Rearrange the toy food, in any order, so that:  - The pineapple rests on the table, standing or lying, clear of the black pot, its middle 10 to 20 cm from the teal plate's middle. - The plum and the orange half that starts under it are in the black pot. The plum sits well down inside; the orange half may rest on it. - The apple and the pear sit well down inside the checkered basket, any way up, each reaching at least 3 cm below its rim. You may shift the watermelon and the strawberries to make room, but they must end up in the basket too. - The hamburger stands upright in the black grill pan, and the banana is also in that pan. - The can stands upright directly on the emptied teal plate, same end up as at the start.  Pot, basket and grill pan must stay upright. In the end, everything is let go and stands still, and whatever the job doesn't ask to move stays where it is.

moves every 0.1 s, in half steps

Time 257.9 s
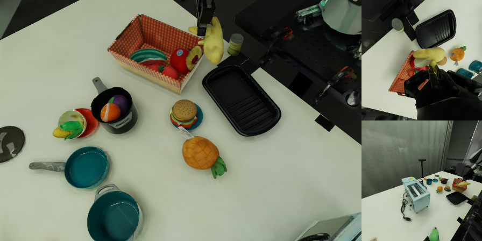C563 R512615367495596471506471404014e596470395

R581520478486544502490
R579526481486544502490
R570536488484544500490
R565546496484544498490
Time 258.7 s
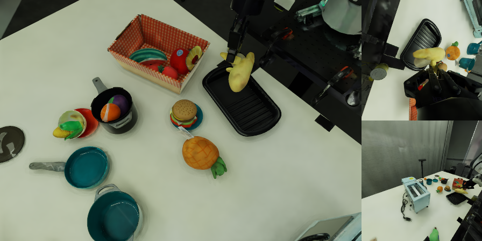C563 R532630358486588454461452421014e592473389

R496578518493524493490
R485570520498514498490
R483550522502508500490
R485542522504504502490
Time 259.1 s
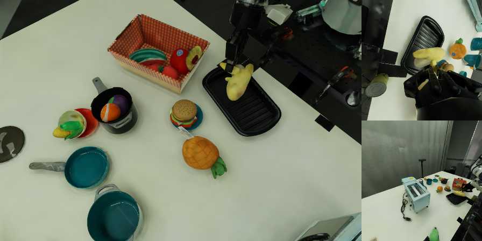C563 R532639357485586452454451426014e582478387

R487536523504502502490
R489532523504502502490
R491530525506502503490e478520485
R491528525506502503490e480518485
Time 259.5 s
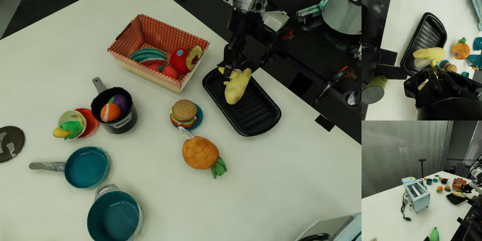C563 R532643357485586452454451426014e578481385

R491526525506502503490
R493524523506502503490
R495524522506502503490
R495518522506502503490
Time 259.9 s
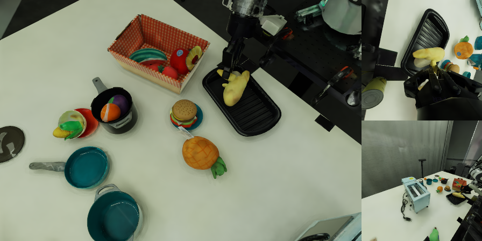C563 R531646357485586451454450426014e576483384

R495512522506502503490
R495508524506500503490
R495504524506500503490
R495502524506500503490
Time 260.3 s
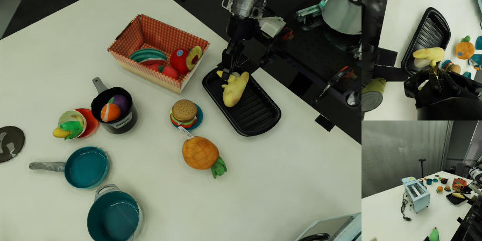C563 R531648357484586451454450426014e574484383

R497502522506502501490
R498500520
R500500514
R503500508
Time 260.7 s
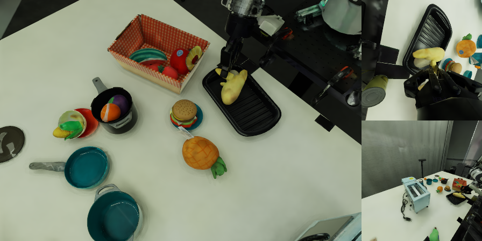C563 R530648359484586453454451426014e575484383

R503500504
R505500505
R504500502
R504500502
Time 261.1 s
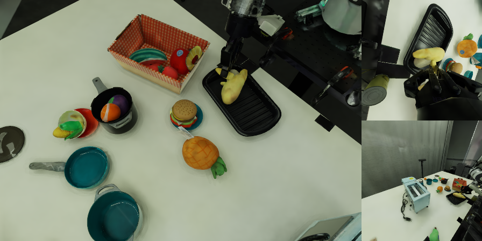C563 R531648360484587454454452426013e575484383

hold
hold
hold
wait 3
R500496498500500500529
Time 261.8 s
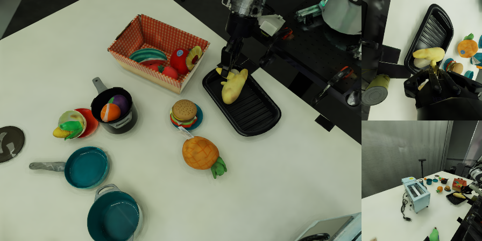C563 R531648360484587454454452425014e575484383

R500496500500500500529
R500494500500500500528
R500494500500500500519
R500492500500500500509
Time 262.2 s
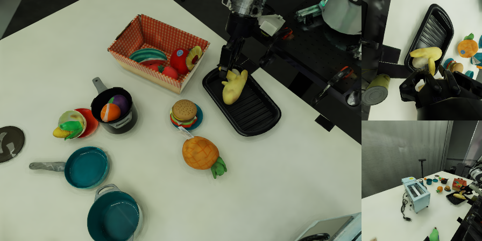C563 R531648360484587454454452425043e575484383

R500492500
R503478508
R506464515
R506432521506500497500
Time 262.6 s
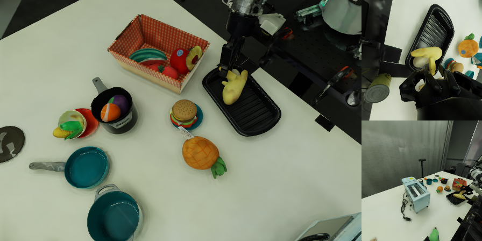C563 R531647362484588455454453425043e576483383

R503406525515502494500
R480406498521502491540
R462416465525504491540
R451442436525502491540
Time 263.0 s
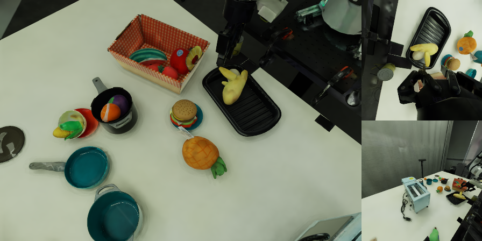C563 R528636363488593465452464420060e585477385

R447466423523504491533
R441488420519504492524
R435500426517504492514
R430512433517506492500
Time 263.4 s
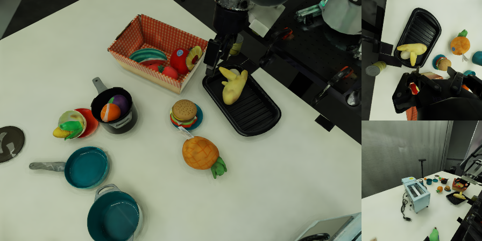C563 R520631350491596474451473417088e588477381

R425522438517506492500
R429528441517506490500
R433530441517504490500
R440530448518504488500
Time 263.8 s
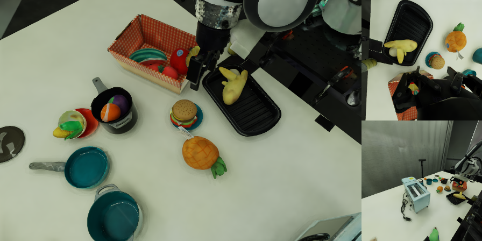C563 R511631340492598482449480416088e586481373

R445528455516504488500
R461526473513502490500
R466528480515502490500
R471530486518502488500
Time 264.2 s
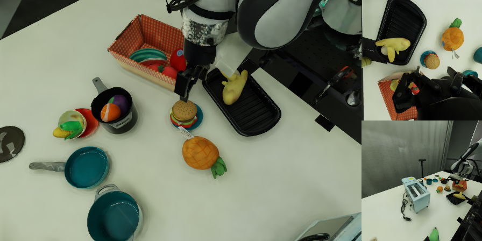C563 R505633334494599487448486416088e584485366

R475528487518502488500
R477526489517502490500
R479526491517502490500
R480524496517502490500
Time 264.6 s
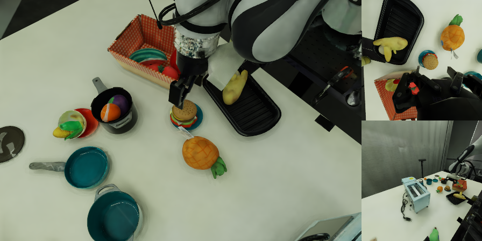C563 R503635331497600493447492415088e584489362

R482522498515502490500
R482522498515502492500
R484520502515502492500
R487516504513502492500
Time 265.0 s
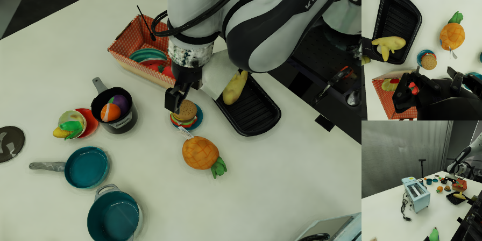C563 R501636329498600497447496415088e583491358

R491514509511502493500
R495512511509502493500
R496510514509502495500
R498510514509502495500
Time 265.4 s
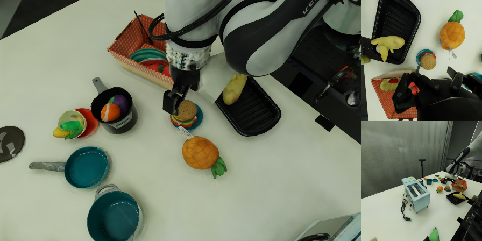C563 R500637329499600498447497415088e583493357

R498508514509502495500
R499508510507502495500
R497506506
R498504504
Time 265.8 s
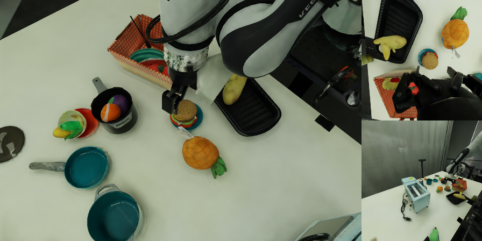C563 R500638330501600501446501416088e582494356

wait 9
R502500498
R502502500
R504524500
R504546500
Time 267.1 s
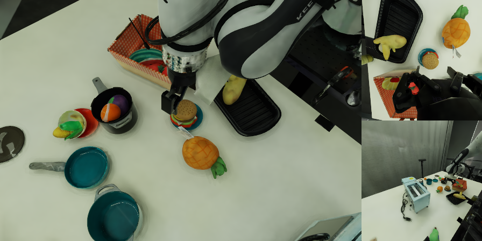C563 R500639330501600502446502416088e582495356

R504564500
R500572498
R493568495
R487560494494498503500
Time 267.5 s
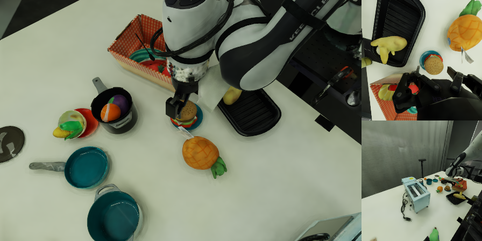C563 R502647331503600504445505417088e580499353

R485550494494496503500
R483540494494496503500
R485534492493496505500
R485532490493496505500
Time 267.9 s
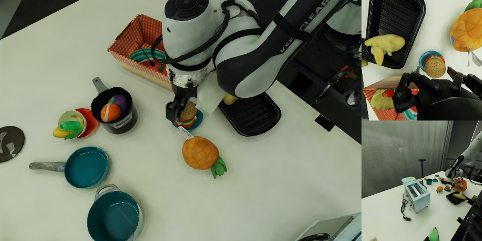C563 R502651332503600504445505416088e578502352

R487532490493496505500
R487530492494496503500
R487524494494498503500
R487518494494498503500
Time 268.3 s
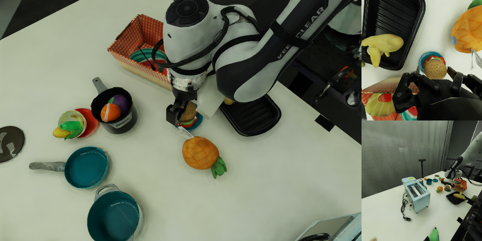C563 R502654331503600504445505416088e577504351

R487514494494498503500
R489512493492496503500
R489512493492496503500
R490510497494498503500
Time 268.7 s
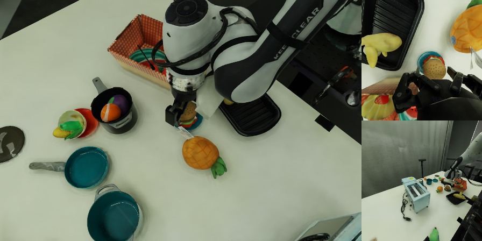C563 R501655331502600501446502416088e576504352

R492506499498498502460
R496502500500500502460
R500500496500500502460
R502498496500500500460
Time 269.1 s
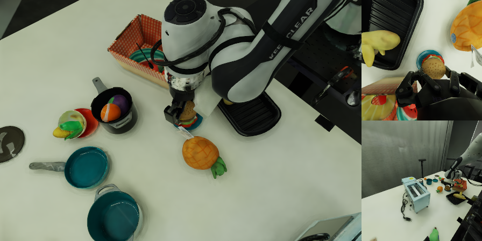C563 R500655331501600500446501416069e575505352

R504500499500500500460
R504500500500500500460
R504500500500500500460
hold
R504500500
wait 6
R504488500
R504474500
R526438503
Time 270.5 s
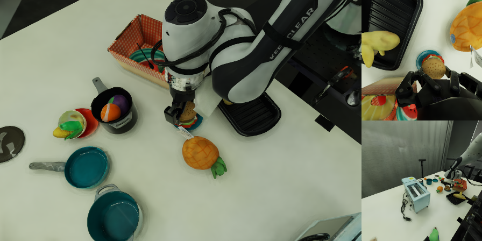C563 R500655330501600500446501416069e576504352

R548402506
R569392510
R589394515
R602410521
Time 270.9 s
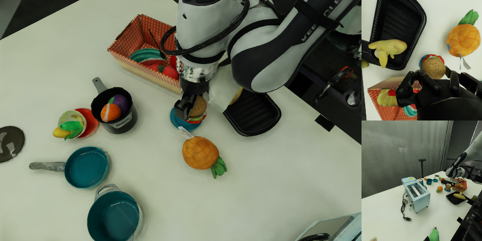C563 R507645329500600500448500415069e584495354

R606424525
R604434527
R602440527
R602444525
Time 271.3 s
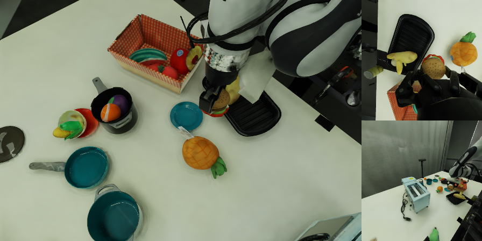C563 R522638331501600500448501414069e593486358

R602444523
R604448523
R604452521
R604464519
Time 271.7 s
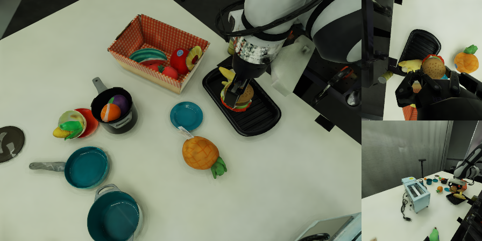C563 R536634333501600501448501414069e600479363

R604474519
R593502517e519474539
R579526516
R549546512
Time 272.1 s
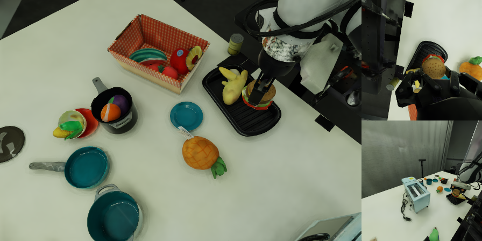C563 R550636334501600501448501415069e604476366

R523558507498506500490
R501562506
R489564507
R484548500
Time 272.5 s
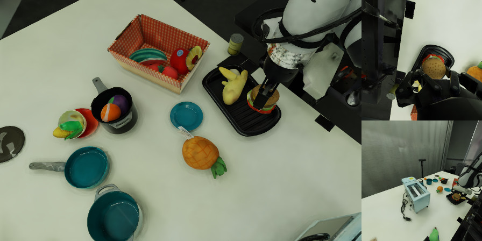C563 R554644336500600500447501415069e600480362

R481542494
R481536490
R483534488
R483532490
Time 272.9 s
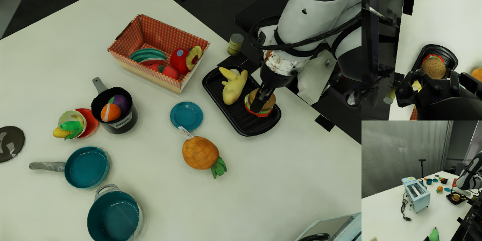C563 R554649336500600501447501415069e596484359

R483528490
R483526492
R485524490
R485524490
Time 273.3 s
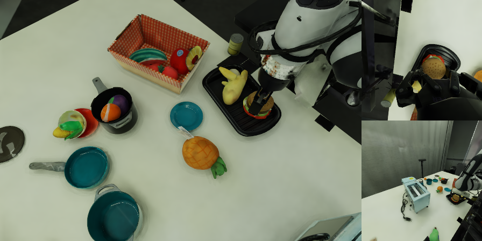C563 R553652336500600501447501415069e593486357

R485520490
R485514492
R485508492
R485504490
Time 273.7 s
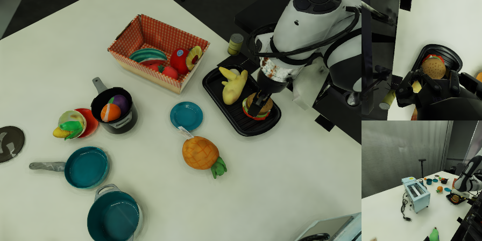C563 R553654337500600501447501415069e591488356

R485502490
R485502490
R489502493
R492502497
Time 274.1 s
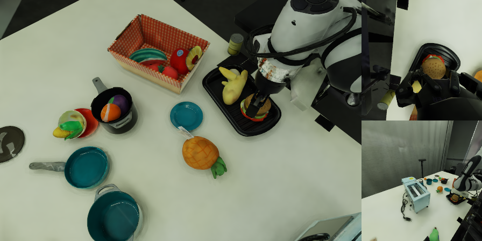C563 R552654336500600500446500416069e591488356

hold
hold
R504500499
R504500499
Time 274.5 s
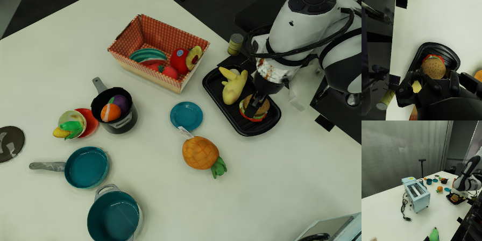C563 R551654335500600500446500416069e590489356

hold
hold
hold
R502498500500500498520
R502498500500500498520
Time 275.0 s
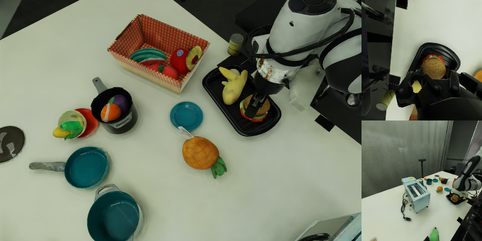C563 R551654335501600500446500416073e590489356

R502496500500500498520
R500494500500500500512
R500492502
R500492502
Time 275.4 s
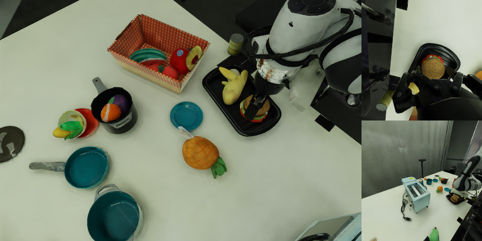C563 R552654335501600500446501416088e591488356

R500464502
R500436502
R513404490500498496500
R535380478499496494500
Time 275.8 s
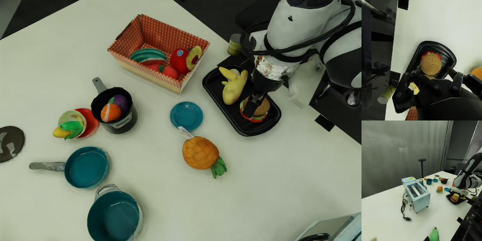C563 R549648334502600501448502414088e595485358

R567392466497496492500
R590414459495496491500
R600442456497498494500
R598462458499498494500
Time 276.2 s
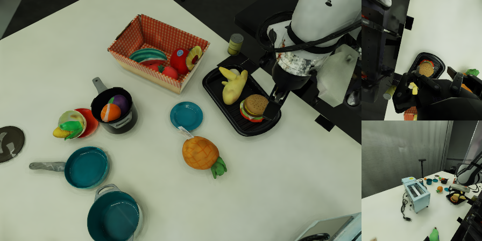C563 R559637326505600499452501412088e605477365

R594474457
R590480457500500496500
R588482454
R588482452499500496500
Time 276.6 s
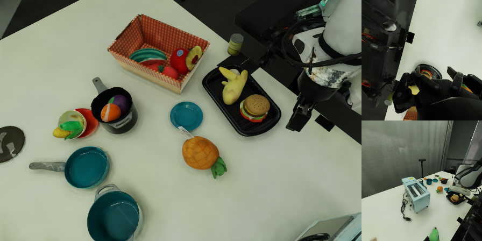C563 R571635318507600499454502411088e610475366

R591484451499500496500
R589484446499500494500
R587484444499500494500
R586484440497500494500
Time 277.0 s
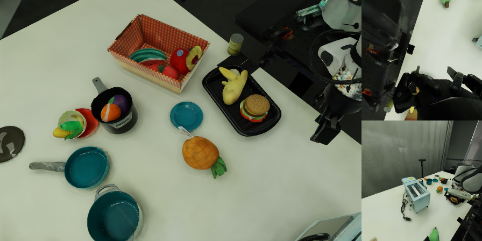C563 R583634310510600498456503410088e614475366

R586486440497500494500
R588486440497500494500
R588488440499500494500
R586490438499502494500
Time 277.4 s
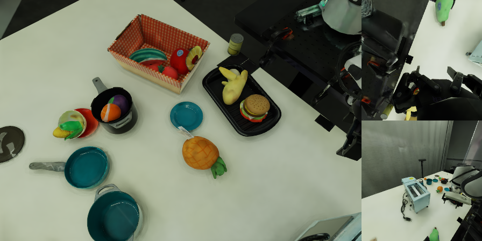C563 R595632301513599497459502409088e617475365

R586492438499502494500
R584494438499502494500
R584498438499502494500
R582502438501502494500
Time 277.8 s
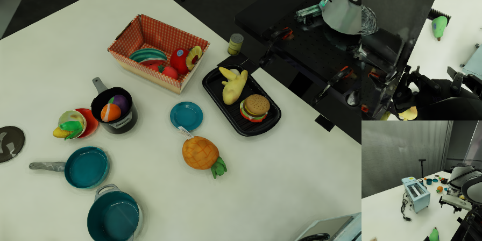C563 R607630292516599495462502408088e620475364

R582504438500502496500
R582506438500502496500
R584508436500502496500
R584510436500502496500
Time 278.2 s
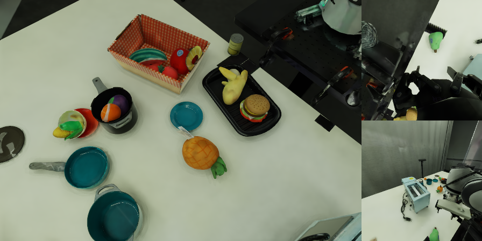C563 R619629283518598494464501407088e624477361

R584514436500502496500
R584518436500502496500
R578524441501502494500
R571530446501502494500e512534453
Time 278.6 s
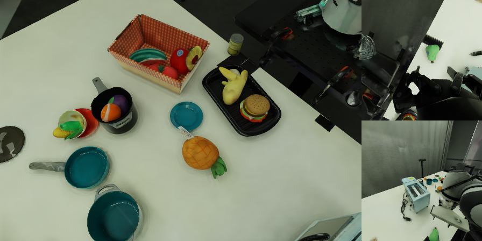C563 R630630275521598493466501406088e627480356

R549526464
R538534470502502496500
R527538475500502496500
R523538477
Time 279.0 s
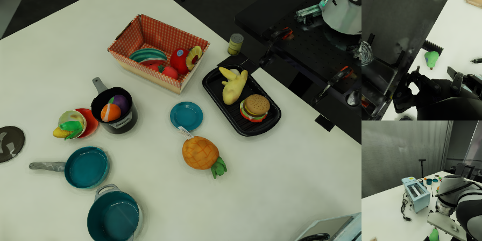C563 R636633271523597494468502405088e627483352

R521538478
R519534480496500498500
R517530480
R512526481
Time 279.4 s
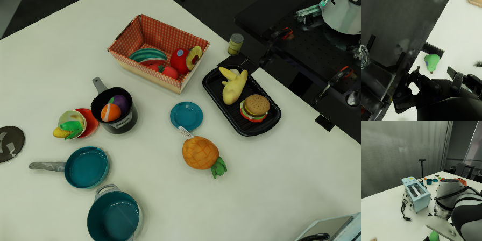C563 R639637269525597495468503405088e628486348

R510524481
R510522481496500500500
R510522483
R506518487
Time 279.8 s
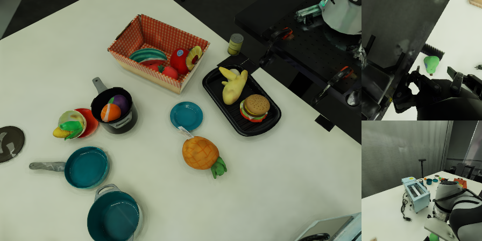C563 R641639268525597495469503405088e628488346

R503514488
R501510490
R501508490
R501508492
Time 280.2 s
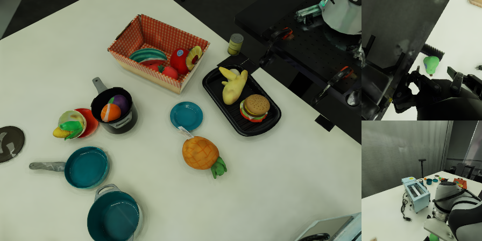C563 R641640268526597495469503405088e628489346

R501508492
R501508494
R500506496
hold
